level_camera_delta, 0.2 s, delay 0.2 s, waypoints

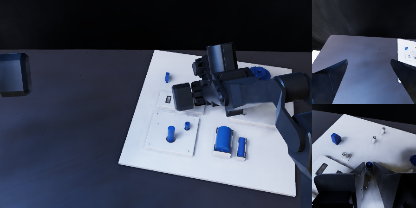R 120 701 637, -17 71 68, 97 0 24, 16. L -285 433 432, -8 63 77, 100 1 9, 86. Camera 723, 0 76 65, 100 0 0

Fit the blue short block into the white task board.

R499493500500500500487 L500500500500500500500
